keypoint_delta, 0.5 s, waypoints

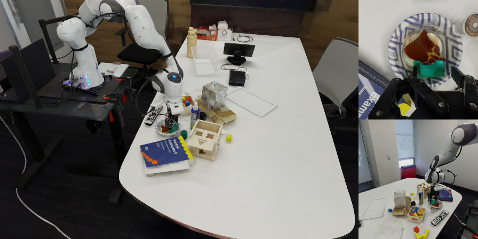R -35 898 1067, -4 99 15, 50 -11 86, 68. Camera 955, 0 63 78, 100 0 0

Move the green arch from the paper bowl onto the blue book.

R500511499495498483501507491
